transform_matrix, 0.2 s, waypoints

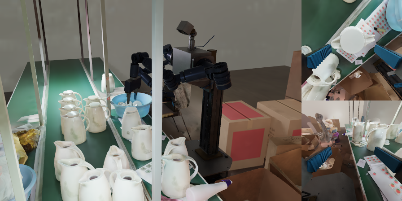R 190 16 201, 17 96 -21, 98 -18 -1, 92. L 474 34 285, 8 -9 -99, -72 -70 0, 92. Camera 950 1741 926, -32 -88 -34, -94 34 0
right matrix: 0.045 0.984 0.171 0.190 0.204 -0.176 0.963 0.016 0.978 -0.009 -0.209 0.201; gripper: 0.092
left matrix: 0.693 -0.716 0.082 0.474 -0.711 -0.698 -0.085 0.034 0.118 0.001 -0.993 0.285; gripper: 0.092

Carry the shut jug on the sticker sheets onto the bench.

right matrix: 0.057 0.983 0.177 0.193 0.197 -0.184 0.963 0.015 0.979 -0.020 -0.204 0.201
left matrix: 0.697 -0.713 0.079 0.480 -0.708 -0.701 -0.081 0.032 0.113 0.001 -0.994 0.267
